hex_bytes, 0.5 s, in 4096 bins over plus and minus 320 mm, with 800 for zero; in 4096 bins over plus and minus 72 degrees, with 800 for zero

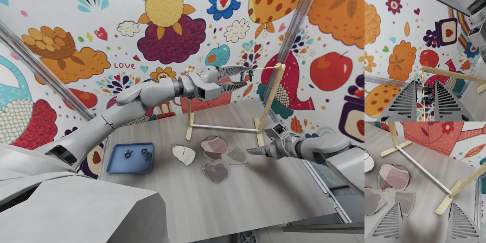R 274 676 337, -20 83 53, 83 -14 53, 119. L 173 357 444, 93 18 31, -7 94 -34, 44. Base. Head 15 54. Camera 819, -11 80 59, 99 14 0

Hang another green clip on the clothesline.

8008008008008008000288457B97BD8117FF7FE9E1800800800800800
